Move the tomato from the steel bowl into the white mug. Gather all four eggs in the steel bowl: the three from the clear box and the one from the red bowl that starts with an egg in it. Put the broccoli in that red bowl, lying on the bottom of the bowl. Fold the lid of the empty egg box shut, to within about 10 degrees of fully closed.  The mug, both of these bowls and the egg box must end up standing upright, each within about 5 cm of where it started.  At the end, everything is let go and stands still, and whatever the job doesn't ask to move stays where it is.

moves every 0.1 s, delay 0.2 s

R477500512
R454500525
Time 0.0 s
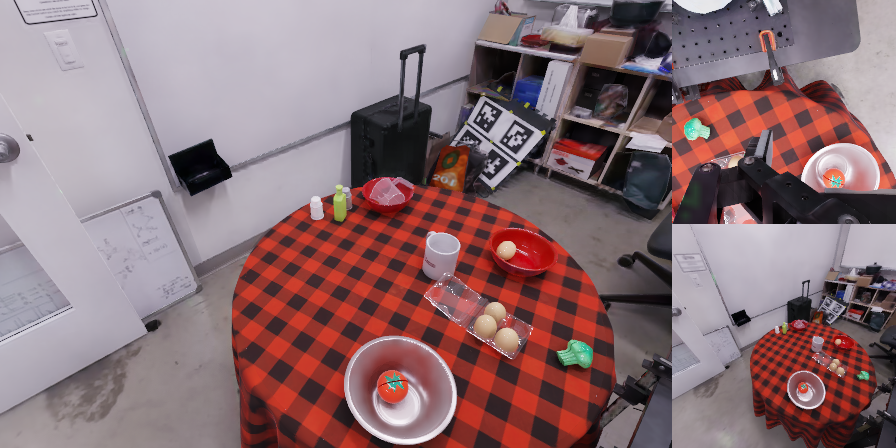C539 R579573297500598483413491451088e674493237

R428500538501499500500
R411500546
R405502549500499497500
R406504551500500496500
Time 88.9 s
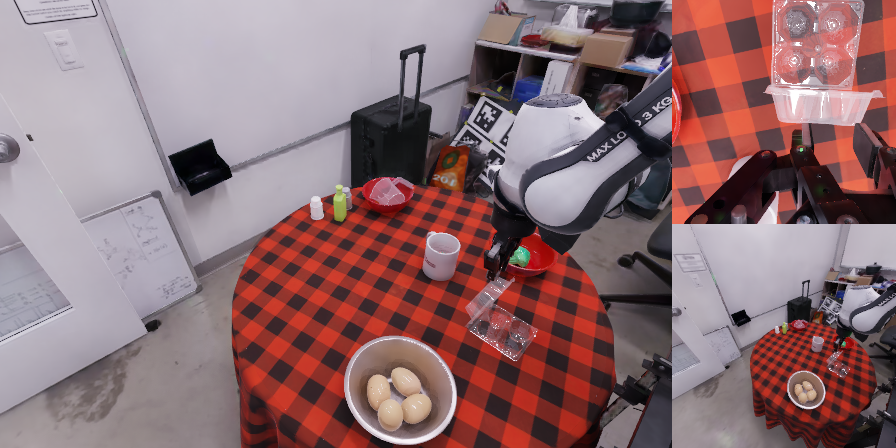C539 R573640375500600499428499431035e618490308

R520523485
R528513477
R530515475
R530517476
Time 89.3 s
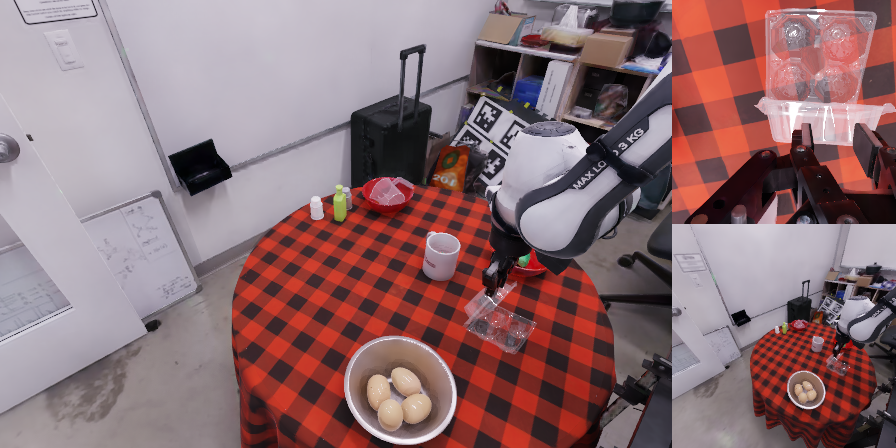C539 R576649372500600498428499431035e616494314

R526522479
R523527483
R516528490
R511528495
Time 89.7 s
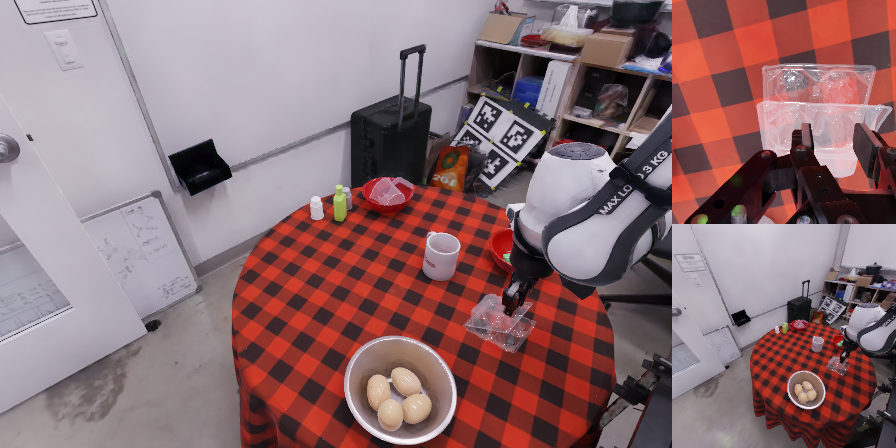C539 R583654363500600498426499432035e616493314

R508525498
R507522499
R505517501
R503512502
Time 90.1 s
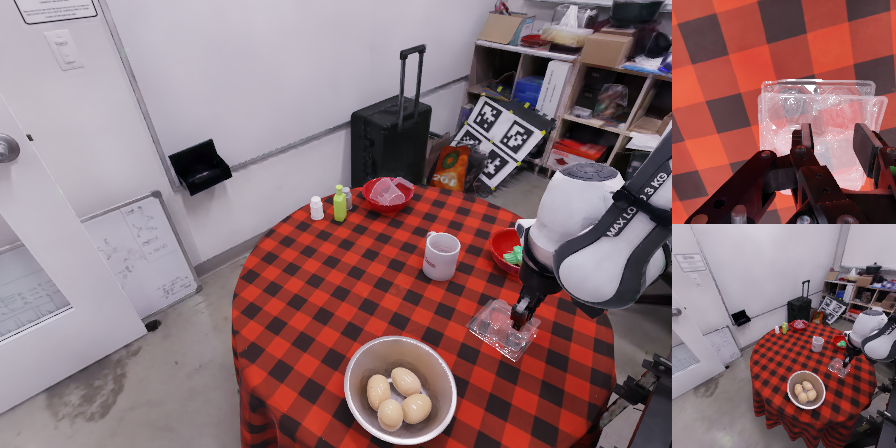C539 R587660359499600498426498433035e615496317

R502508504
R502506505
R502506505
R502506505
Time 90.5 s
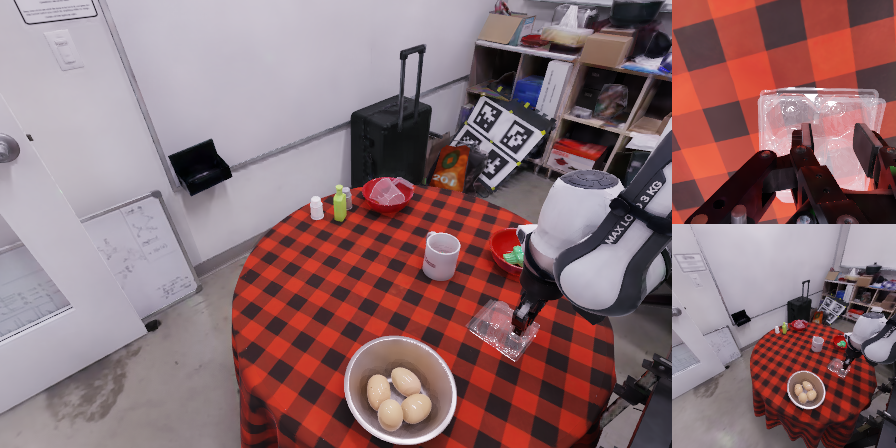C539 R587662359499600498426498433035e614497318

R501506504
R499505502
R498503501
R497502501
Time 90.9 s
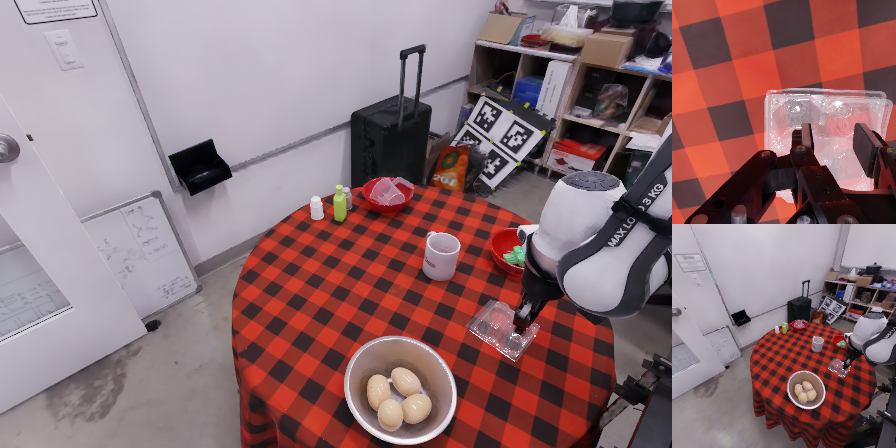C539 R588663359500600499427499432035e614498319

R497500502
R498500501
hold
hold
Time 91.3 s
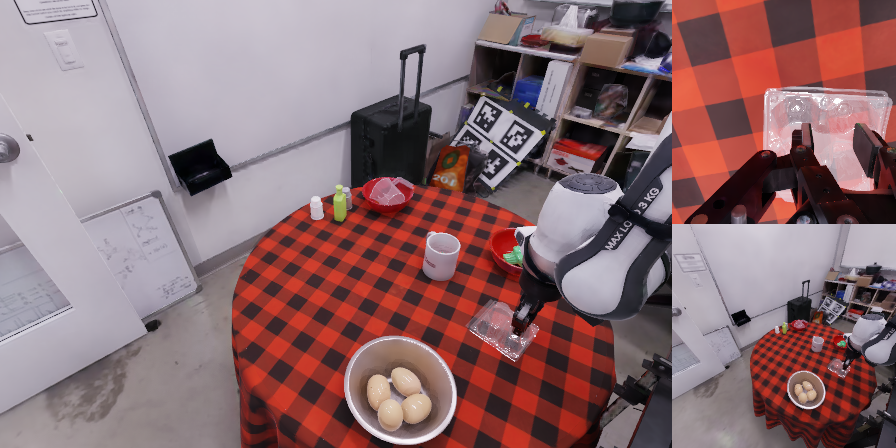C539 R588664360500600500428500431035e613499319

hold
R503485495
R506470492
R508451488500500500506
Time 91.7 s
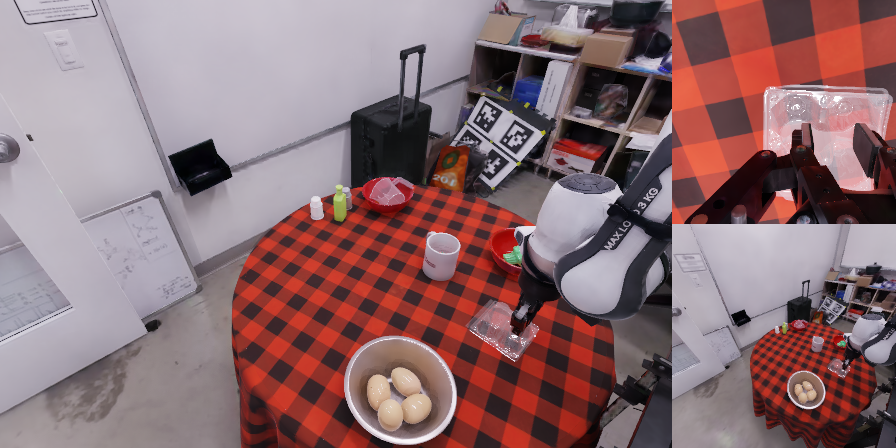C539 R587664360500600500427500432035e614498319

R510436484500500500506
R512433481499500500517
R513436478499500500512
R510449482499500500517
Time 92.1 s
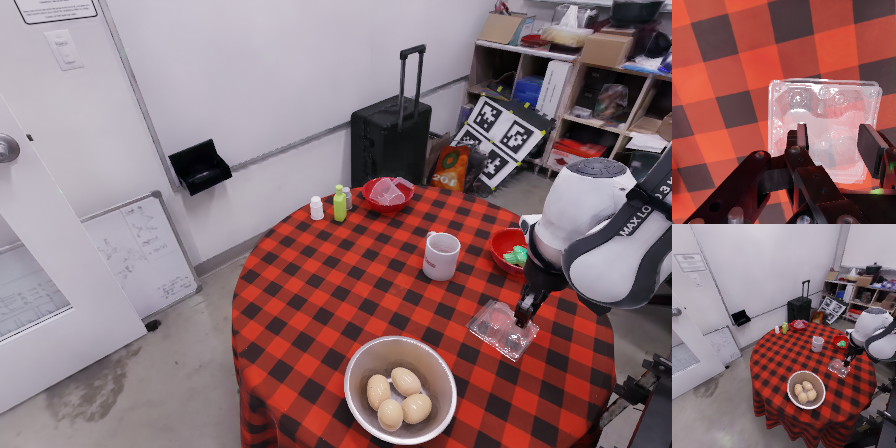C539 R588655360500600501427501432042e617492312

R508462487499501500508
R506477490498501500506
R505487491
R504493491
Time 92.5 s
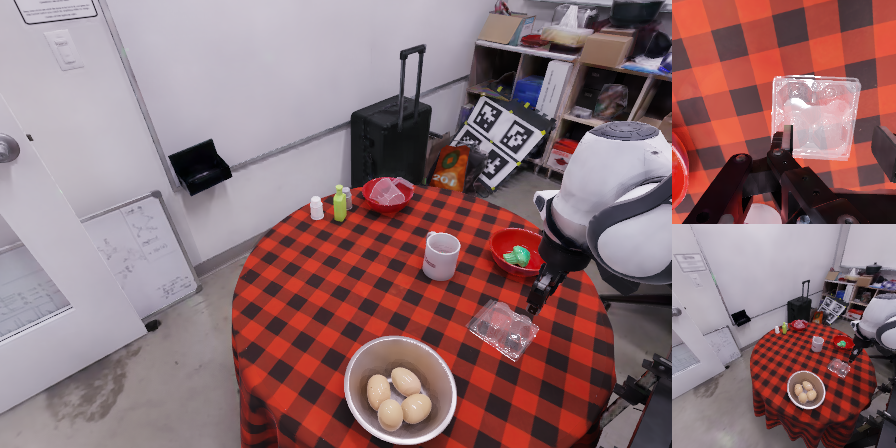C539 R589641358501600502427502431060e624484300

R504496491
R504496492
R504496492
R503495494
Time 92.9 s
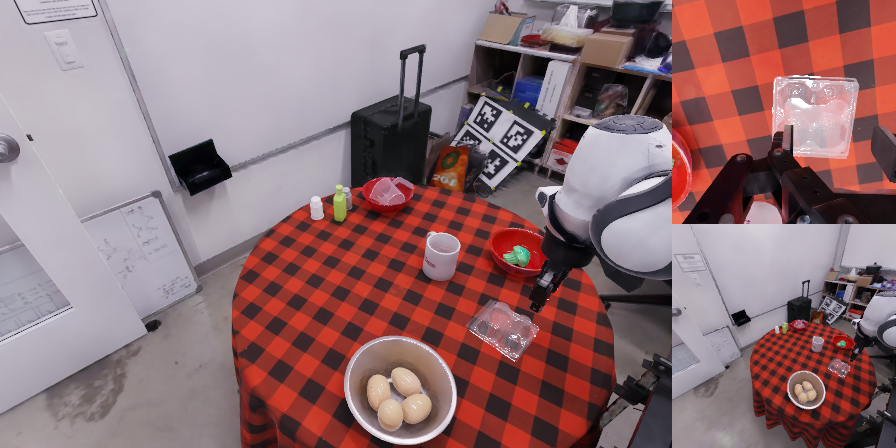C539 R589640357501600501427501432060e625483298

R503495496
R502496498
R501498500
hold
